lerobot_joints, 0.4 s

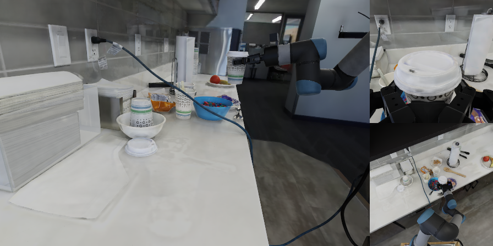R joints -219 -66 122 -213 -40 -18, 654 -111 235, 94 22 -25, 23 -97 0, 76. Camera 266 728 296, 56 -75 -36, -78 -62 7
{"j1.pos": -218.8, "j2.pos": -66.4, "j3.pos": 121.7, "j4.pos": -212.6, "j5.pos": -40.3, "j6.pos": -17.8, "grip.pos": 90}

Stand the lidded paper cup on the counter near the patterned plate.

{"j1.pos": -222.7, "j2.pos": -57.7, "j3.pos": 106.8, "j4.pos": -208.0, "j5.pos": -43.8, "j6.pos": -15.6, "grip.pos": 90}
